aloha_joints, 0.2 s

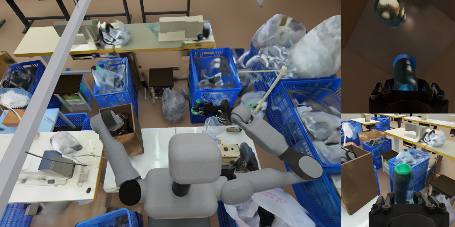R joints 75 11 -96 119 94 -34 -15, 498 -122 474, 53 68 -50, 79 -61 0, 40. L joints 128 65 -26 -78 69 -1 -26, 540 356 86, 18 -17 -97, 70 72 1, 50. Camera -141 22 1421, 53 1 -85, -2 -100 -3
[2.243, 1.143, -0.459, -1.361, 1.201, -0.023, -0.460, 0.56, 1.301, 0.189, -1.670, 2.075, 1.643, -0.597, -0.265, 0.45]

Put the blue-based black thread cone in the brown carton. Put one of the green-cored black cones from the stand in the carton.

[2.249, 1.141, -0.459, -1.357, 1.202, -0.020, -0.460, 0.76, 1.301, 0.189, -1.670, 2.075, 1.643, -0.597, -0.265, 0.00]
